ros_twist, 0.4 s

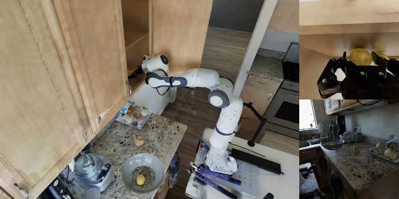R 750 -92 529, 80 -8 -59, 10 100 0, 79. Camera 114 932 1273, 33 -70 -64, -91 -42 0

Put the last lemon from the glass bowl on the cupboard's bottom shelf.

twist: {linear: {x: 0.000, y: 0.001, z: 0.002}, angular: {x: 0.00, y: 0.00, z: 0.00}}
gripper: {position: 0.080}
